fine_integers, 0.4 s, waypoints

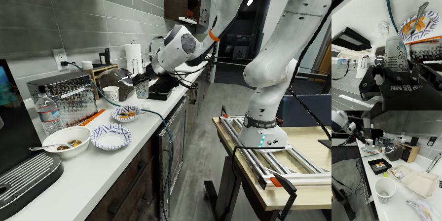R 548 -154 168, 60 -57 -56, 69 72 1, 80. Camera 426 613 377, -1 -90 -43, -100 1 0
54780,-15409,16750,8265,20371,-4282,7989

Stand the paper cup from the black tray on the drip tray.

56110,-8080,17477,6543,20731,-3610,8039
